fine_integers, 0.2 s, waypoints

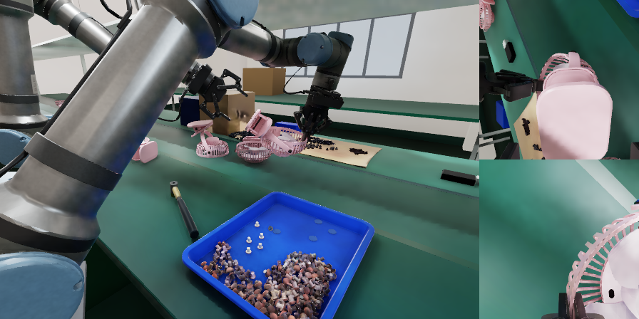R 744 -142 154, -14 18 -97, -85 49 21, 6. L 537 -49 260, 74 -31 -60, -57 19 -80, 87. Camera 162 -717 365, 46 82 -34, 87 -49 0
74429,-14160,15445,15314,-26800,-3509,600,53724,-4884,25996,-13981,20094,-10368,8697

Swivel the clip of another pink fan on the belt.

74430,-14160,15585,15321,-26832,-3546,17,54056,-5041,25737,-13981,20071,-10381,8757
